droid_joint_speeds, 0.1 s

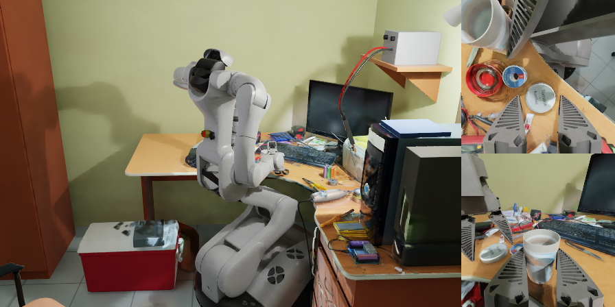R joints -110 -13 -22 -117 -8 -17 30, 150 121 51, 55 76 -35, 81 -59 0, 77. L joints 25 79 90 -147 -8 72 -51, 56 251 23, 2 -1 -100, -100 -7 -2, 100. Base. Camera -1291 -1383 848, 58 74 -34, 78 -62 0

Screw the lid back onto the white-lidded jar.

[0.00, 0.00, 0.00, 0.00, 0.00, 0.00, 0.00, 0.69, 0.03, -0.03, 0.01, 0.04, 0.00, -0.01, 0.02, 0.16, 0.000, 0.000, 0.00]
